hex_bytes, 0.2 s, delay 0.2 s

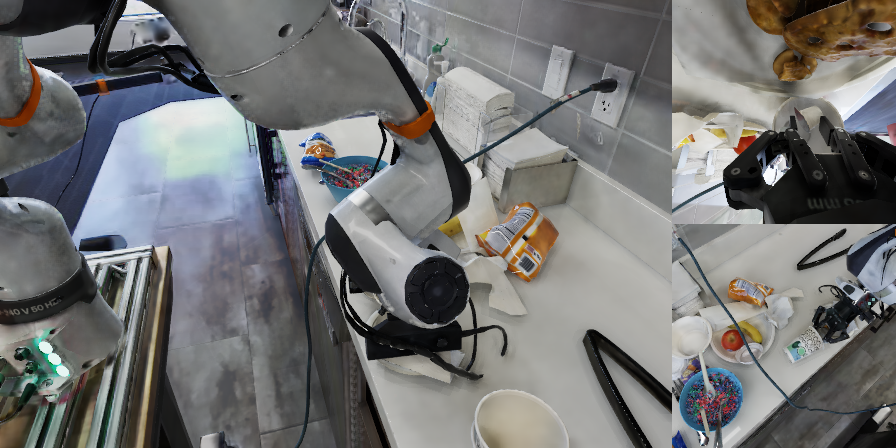R 67 526 589, -7 64 77, -100 0 -9, 37. Camera 564, -2 56 83, 100 3 0

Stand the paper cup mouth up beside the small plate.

79C8056C28048257FA95E
